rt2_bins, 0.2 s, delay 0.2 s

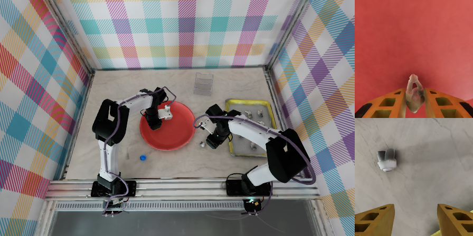R 214 -172 63, 8 7 -99, 72 -69 0, 42. L 324 138 26, -4 3 -100, -91 -42 3, 17. Camera -168 -3 946, 50 2 -86, -1 -100 -2

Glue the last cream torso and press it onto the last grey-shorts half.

0 126 131 118 127 129 131 138 136 112 130 76 124 116 255
